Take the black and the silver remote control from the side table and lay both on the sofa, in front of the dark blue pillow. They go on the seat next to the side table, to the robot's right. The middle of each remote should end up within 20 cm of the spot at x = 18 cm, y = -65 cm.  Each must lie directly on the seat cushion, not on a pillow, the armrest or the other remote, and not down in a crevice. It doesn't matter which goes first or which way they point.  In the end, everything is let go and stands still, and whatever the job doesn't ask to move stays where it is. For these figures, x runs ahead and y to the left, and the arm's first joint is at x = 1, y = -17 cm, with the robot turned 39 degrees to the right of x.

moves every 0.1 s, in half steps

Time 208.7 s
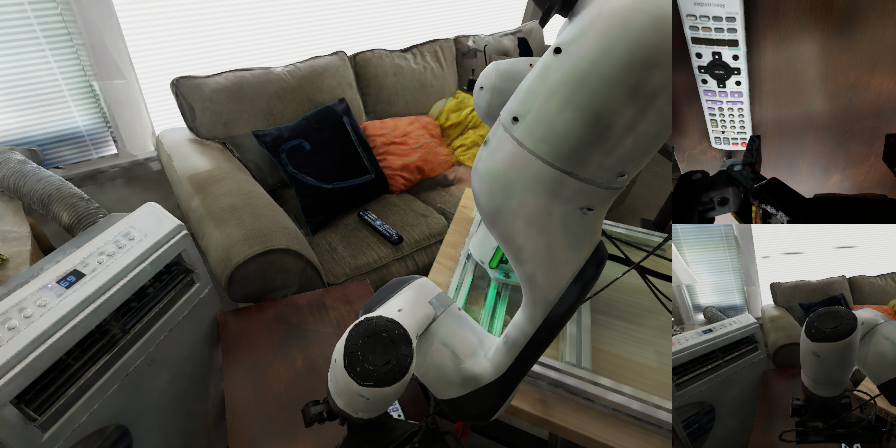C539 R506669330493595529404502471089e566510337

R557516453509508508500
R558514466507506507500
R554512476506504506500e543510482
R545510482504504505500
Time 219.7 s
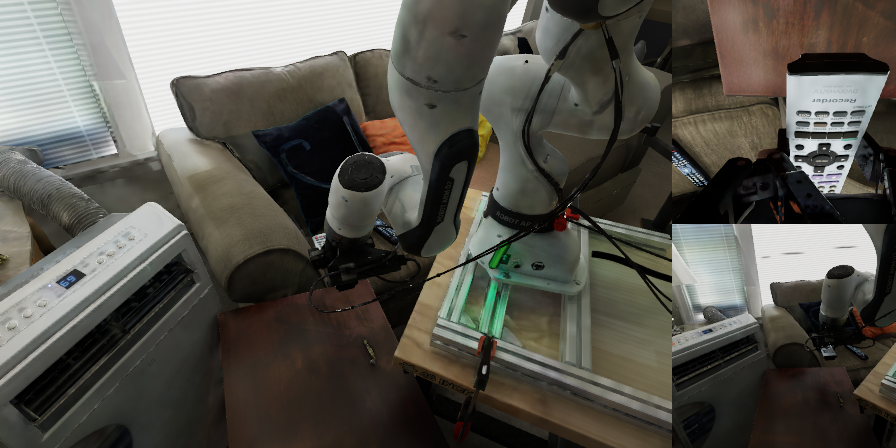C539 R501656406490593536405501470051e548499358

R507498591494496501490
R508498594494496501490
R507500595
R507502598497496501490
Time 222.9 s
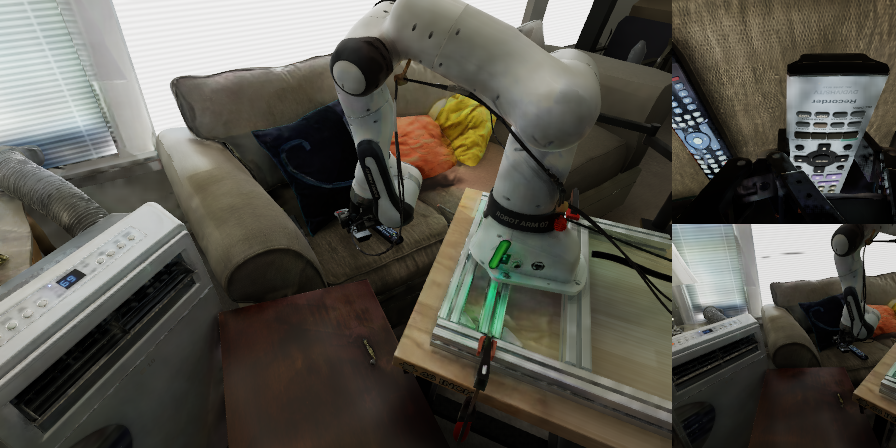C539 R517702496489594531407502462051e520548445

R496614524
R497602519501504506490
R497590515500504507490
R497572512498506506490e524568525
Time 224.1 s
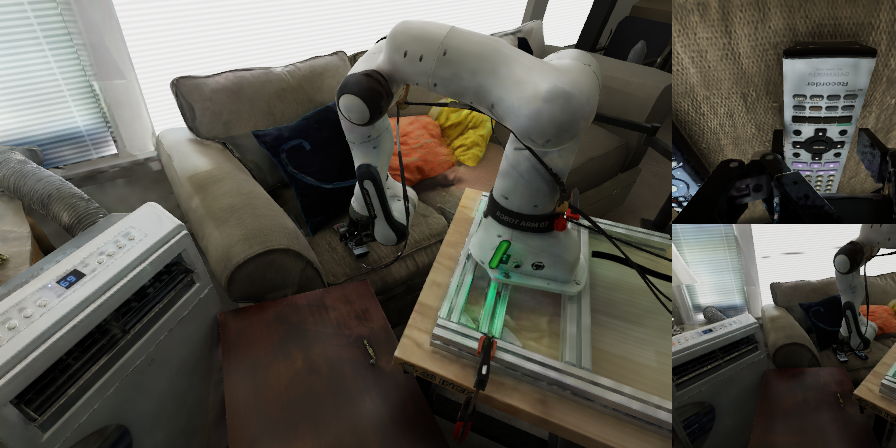C539 R516719500487594532407500463063e522565449

R506516502499502502517
R504490498500500500508
R501462496
R500424493500500500513e494424501
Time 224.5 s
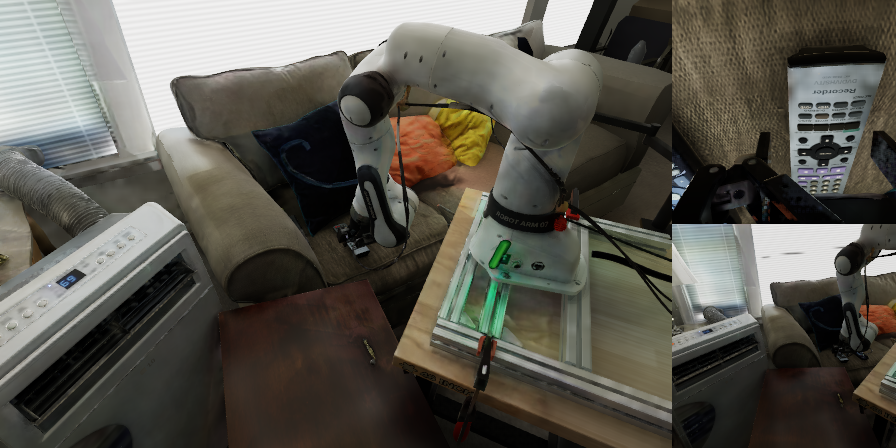C539 R517721500487594532407500463076e523566450

R500390488500500500513e494390498
R505360482498500499511
R508342474
R512332467
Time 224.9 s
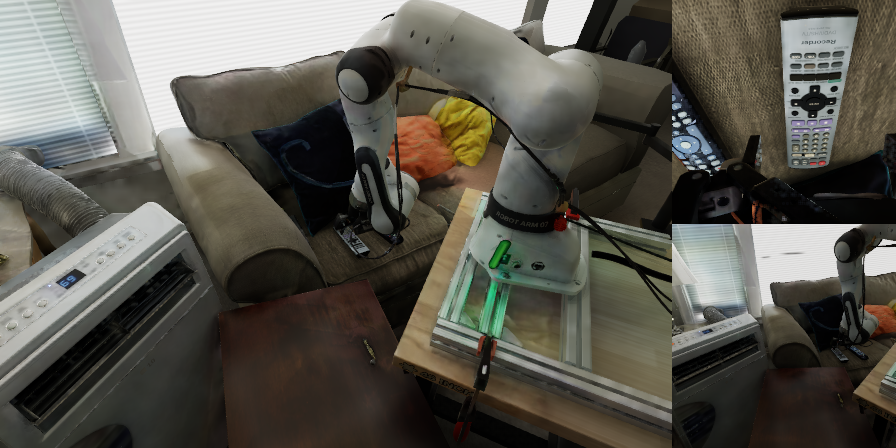C539 R515706502486593533407500463089e523553450

R515330462
R518370462
R519412460495500497500
R520448463495500497500
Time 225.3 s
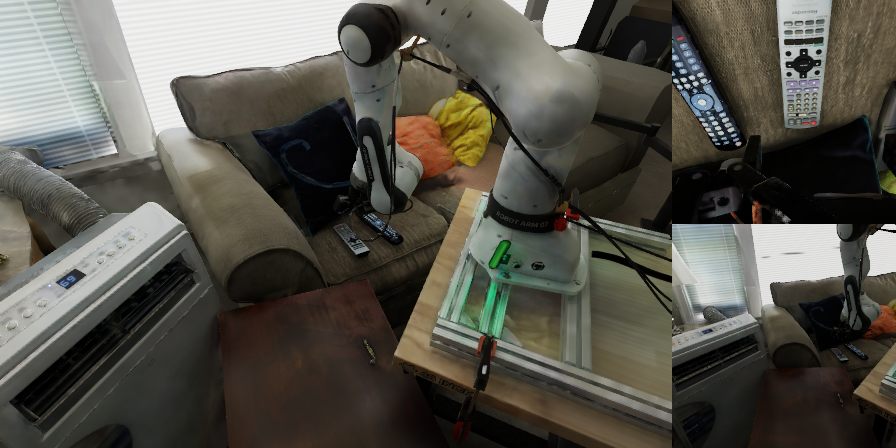C539 R515690501486593533407499464089e525537449

R517472466496498495500
R513480473496498495500
R510480478
R507480483
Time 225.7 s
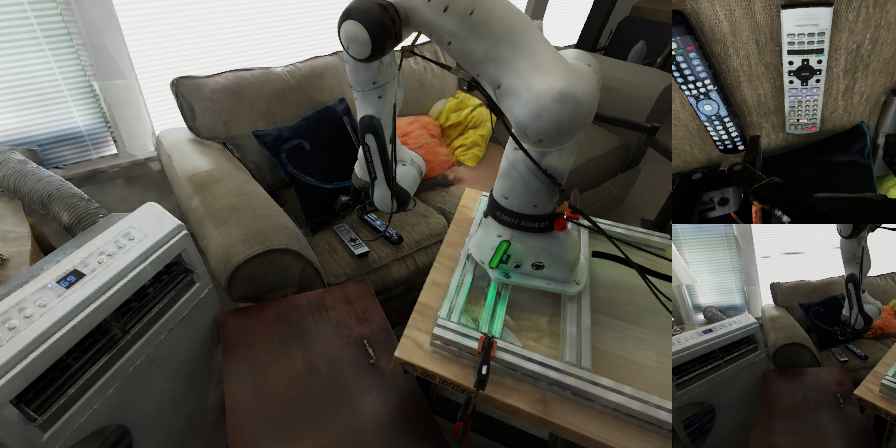C539 R517689498487594532407500463089e525535448

R505484489
R502490494
R499496497
hold
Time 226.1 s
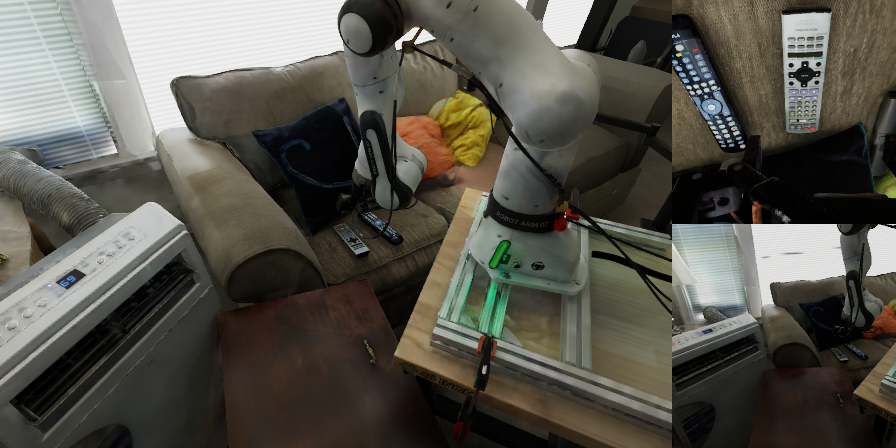C539 R517687496488594532407501462089e524532446

R499504502
R498506503
R498504503
R498504503
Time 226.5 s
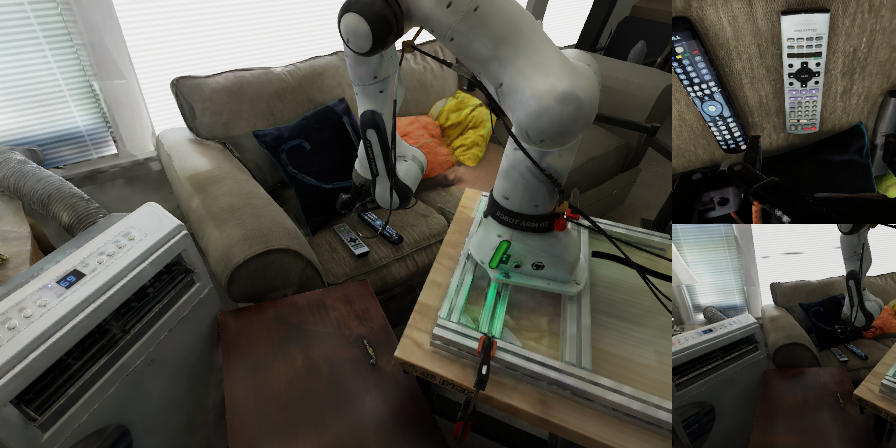C539 R517687497488594532407500463089e524532446

R498504503
R498504503
R498504503
R498504503
R498504503
R498504503
R499504502
R501506503
R502504501
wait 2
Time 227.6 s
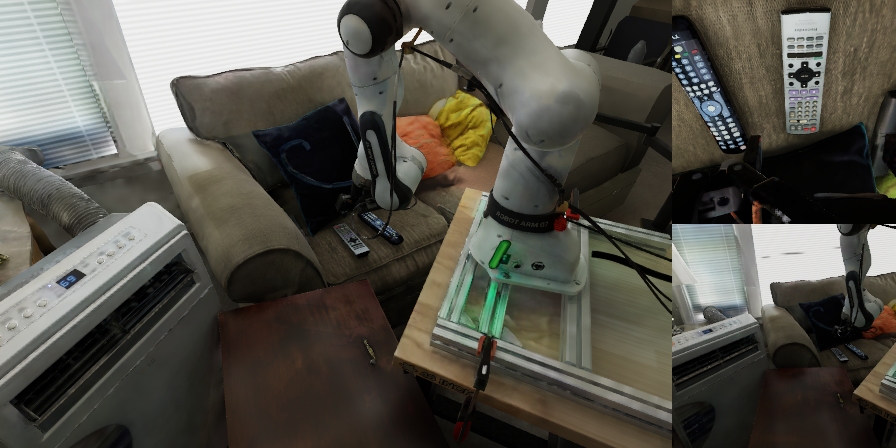C539 R517687497488594532407500463089e524532447

hold
hold
hold
hold
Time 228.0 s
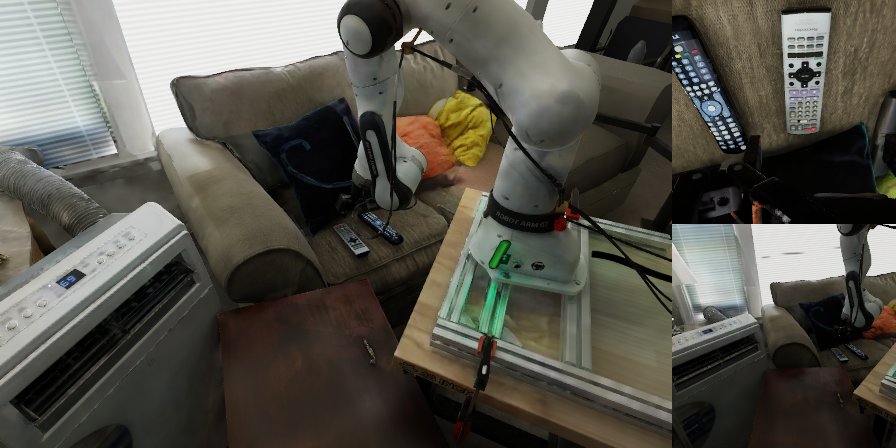C539 R517687497488594532407500463089e524533447

done
